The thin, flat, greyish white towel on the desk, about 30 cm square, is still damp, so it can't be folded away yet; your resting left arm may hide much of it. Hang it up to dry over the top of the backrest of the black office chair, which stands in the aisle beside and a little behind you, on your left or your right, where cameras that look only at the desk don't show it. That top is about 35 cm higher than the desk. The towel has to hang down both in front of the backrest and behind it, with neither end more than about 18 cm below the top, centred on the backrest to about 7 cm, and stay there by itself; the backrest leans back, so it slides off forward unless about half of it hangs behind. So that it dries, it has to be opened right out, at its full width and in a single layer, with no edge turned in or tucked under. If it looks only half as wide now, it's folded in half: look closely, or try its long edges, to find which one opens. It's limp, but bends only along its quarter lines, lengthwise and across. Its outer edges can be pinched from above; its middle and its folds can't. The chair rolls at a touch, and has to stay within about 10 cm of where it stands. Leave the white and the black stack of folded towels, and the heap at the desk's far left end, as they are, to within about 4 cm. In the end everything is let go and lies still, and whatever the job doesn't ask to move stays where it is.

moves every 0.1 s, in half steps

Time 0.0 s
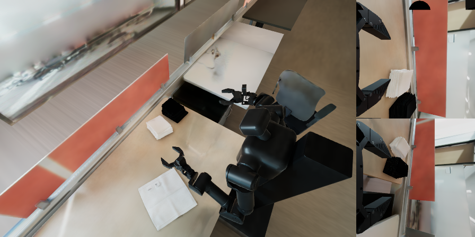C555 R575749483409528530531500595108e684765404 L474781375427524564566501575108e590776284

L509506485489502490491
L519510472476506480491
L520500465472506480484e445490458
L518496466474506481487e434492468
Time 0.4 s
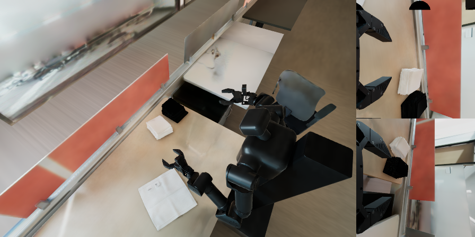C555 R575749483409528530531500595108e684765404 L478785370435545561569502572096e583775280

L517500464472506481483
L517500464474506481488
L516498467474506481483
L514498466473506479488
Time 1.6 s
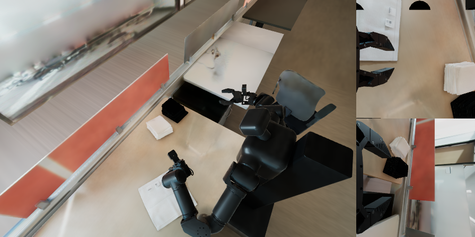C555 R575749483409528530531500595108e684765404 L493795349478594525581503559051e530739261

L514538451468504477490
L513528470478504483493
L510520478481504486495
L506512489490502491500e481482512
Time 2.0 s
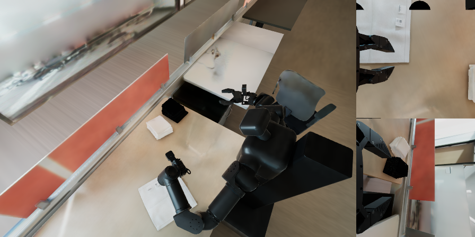C555 R575749483409528530531500595108e684765404 L496800343491599510583502556043e523732265

L503510492493502494495e484482509
L503508488491502495495
L506510489491502493500
L507510491492502492500
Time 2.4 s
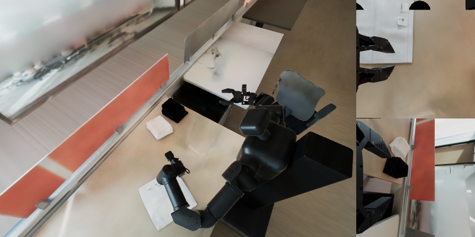C555 R575749483409528530531500595108e684765404 L497802341495600505583501555039e520730267

L505510491492502492500
L505510491492502492500e486484513
L506508493493502494500e486480508
L499500494
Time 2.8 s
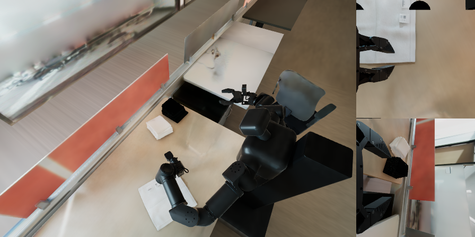C555 R575749483409528530531500595108e684765404 L499804339500600500584500554039e518728269

hold
hold
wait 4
L501516502
L503532503
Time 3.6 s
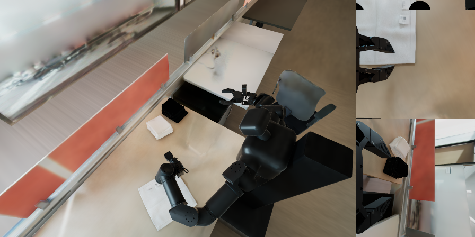C555 R575749483409528530531500595108e684765404 L498806339499600499584501554039e518728270

L511536506
L511530506
L509524505e499498498
L507514506e497488497
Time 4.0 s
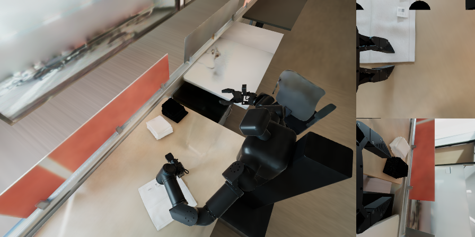C555 R575749483409528530531500595108e684765404 L499811340500600500584500555039e519730270

L503508501
L500512500
L503512501
L505512502
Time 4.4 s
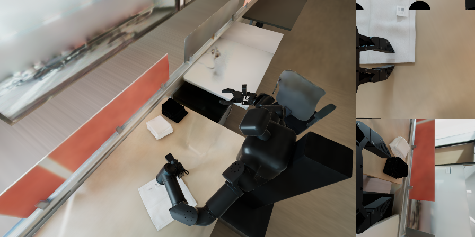C555 R575749483409528530531500595108e684765404 L499813339500600499584501554039e519730270

L504512505
L503512503e497490499
L503510503e496488500
hold
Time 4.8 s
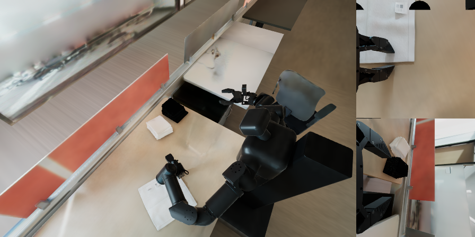C555 R575749483409528530531500595108e684765404 L499815340500600500584500554039e518729270

hold
hold
hold
L502504499
L502508499
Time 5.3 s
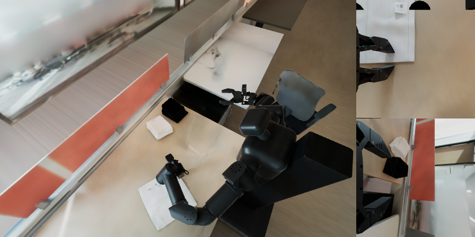C555 R575749483409528530531500595108e684765404 L499815340500600500584500554039e518729270

L502506499
L502506499
L502504499
L502504499
L502504499
L502504499
L502504499
L502504499
L502504499
L502504499
L502504499
L502504499
L502504499
L502498499
L502490499
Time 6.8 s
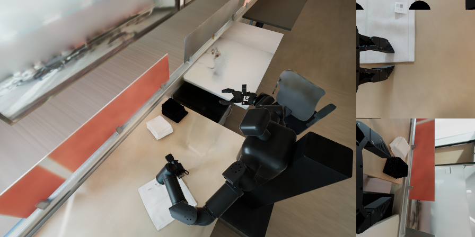C555 R575749483409528530531500595108e684765404 L499815340500600500584500554039e518729270

L502492499500500500462
L498494501500500500462
L499498503500500500471
L498500501500500500490
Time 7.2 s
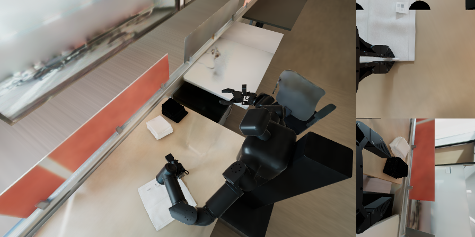C555 R575749483409528530531500595108e684765404 L499815340500600500584500555009e518728270

L501500502501500502492
L501498502501500502492
L500498500500500500492
hold
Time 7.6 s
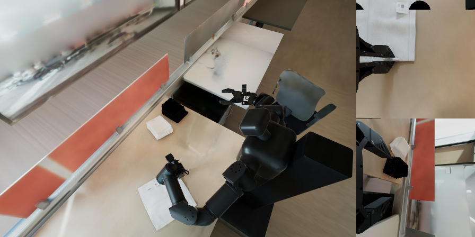C555 R575749483409528530531500595108e684765404 L499815340500600500584500555009e518728270

hold
hold
hold
L507490521
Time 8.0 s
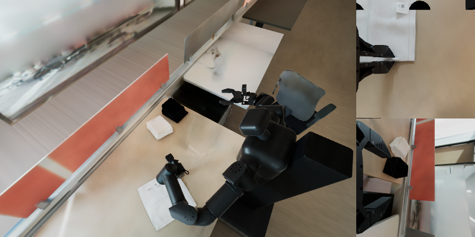C555 R575749483409528530531500595108e684765404 L500814340500600500584500555009e518729270

L515480539500498500492
L523482558502496499492
L525488563500494500492
L518496542
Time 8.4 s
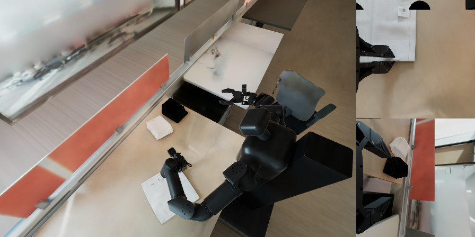C555 R575749483409528530531500595108e684765404 L504811351500600500582500557009e515731276

L518498542
L518498553500496500492
L524498555
L522500551500496500492e485498535
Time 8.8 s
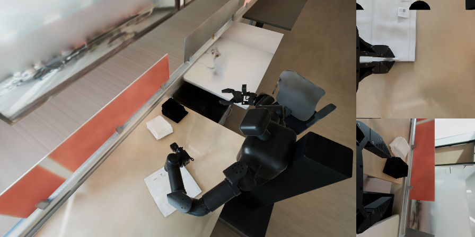C555 R575749483409528530531500595108e684765404 L507811360500600500581500559009e513733283

L524500561e482496545
L528500564
L528500564
L526502565500496500492
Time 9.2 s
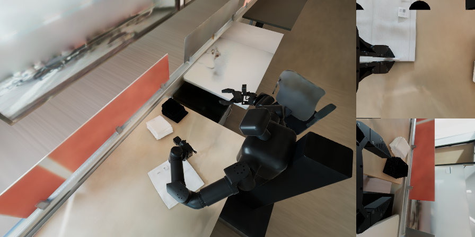C555 R575749483409528530531500595108e684765404 L513810374500600500580500560009e511734292

L528500564e486494554
L527502562e485486556
L523500564498498501492
L525500563
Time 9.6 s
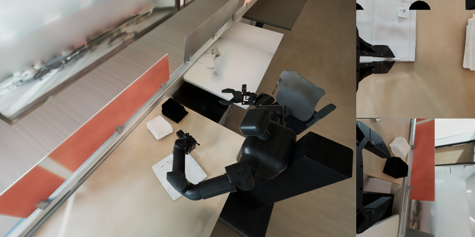C555 R575749483409528530531500595108e684765404 L518810387500600500579500561009e509733304

L525500563
L524502566500496500492e495482563
L525502563e494474561
L520500561
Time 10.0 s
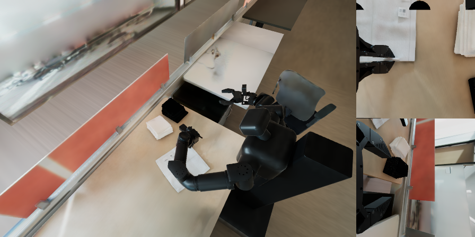C555 R575749483409528530531500595108e684765404 L524810400500600500578500563009e508732317

L523500564
L525502563500496500492
L523502564e509480566
L525504563e510474570
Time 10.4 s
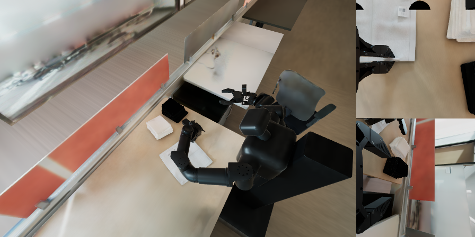C555 R575749483409528530531500595108e684765404 L530811413500600500577499564009e511731330

L513502551
L512508543
L512512538
L515510535e514486542
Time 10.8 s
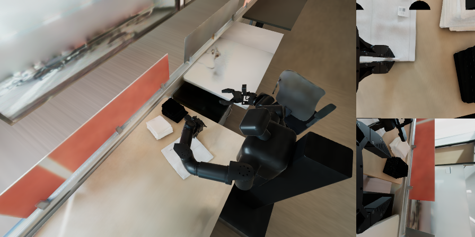C555 R575749483409528530531500595108e684765404 L533812422500600500577500564009e514729339

L508508518e507480525
L500504515
L501506517
L506506519
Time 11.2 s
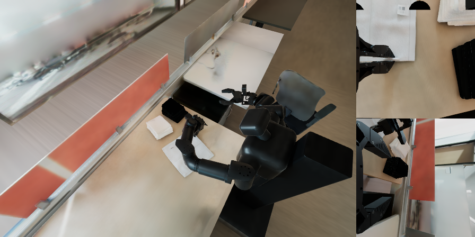C555 R575749483409528530531500595108e684765404 L534813426500600500577500564009e515727344

L506506515
L506506513
L507506512
L507506510
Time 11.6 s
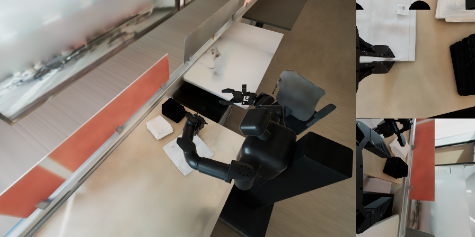C555 R575749483409528530531500595108e684765404 L535813429500600500577500564009e517727347

L506506508e506490513
L503504503500500500524e501490508
L496500502500498500524
L497500499500498500521
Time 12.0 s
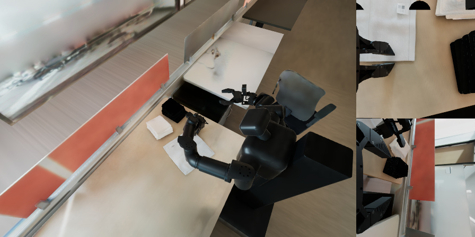C555 R575749483409528530531500595108e684765404 L536814430500600500577500564027e518726348

L497502499500498500509
hold
L497502499
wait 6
R479514483503492488493 L495472493
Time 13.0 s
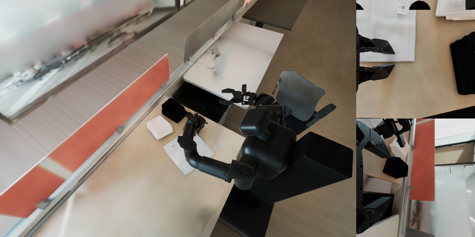C555 R575750482409529529530500595108e684765406 L536813429500600500576500564032e517725348

R458528468505484476493 L493442488
R461518469505484481494 L492444497
R461516471505486481490e506482589 L491448489
R455524467505484476492e495478609 L486444473
